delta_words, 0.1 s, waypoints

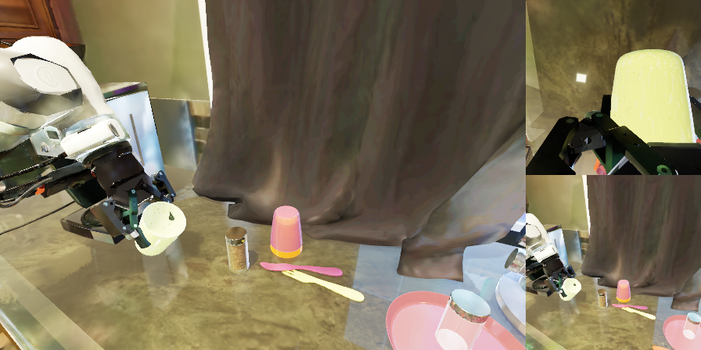R -200 279 366, 41 90 -17, 33 3 94, 71. Camera 405, -1 42 91, 100 3 0

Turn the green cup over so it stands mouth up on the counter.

R left 7 down 19 near 51 tipnear 5 tipright 18 close 40
